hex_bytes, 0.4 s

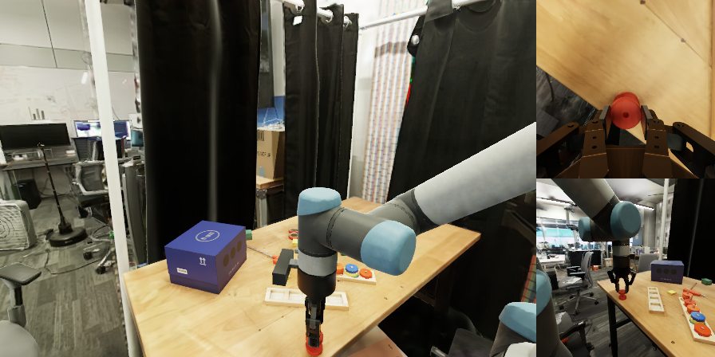R 86 446 445, 0 100 0, 26 0 97, 33. Camera 496, -1 25 97, 100 2 0

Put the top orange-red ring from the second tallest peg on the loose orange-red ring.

7FD7FE829800800800FFF
